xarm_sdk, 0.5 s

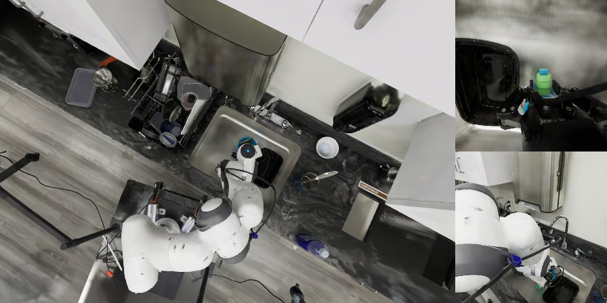R 485 -260 32, -1 0 -100, 10 99 0, 54. Camera 304 -224 1346, 16 5 -99, 31 -95 0
arm.set_servo_cartesian([484.9, -259.7, 32.1, 180.0, -0.5, 174.2])
arm.set_gripper_position(522)

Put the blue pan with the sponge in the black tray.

arm.set_servo_cartesian([484.3, -259.0, 34.2, 179.8, 0.0, 174.4])
arm.set_gripper_position(2)
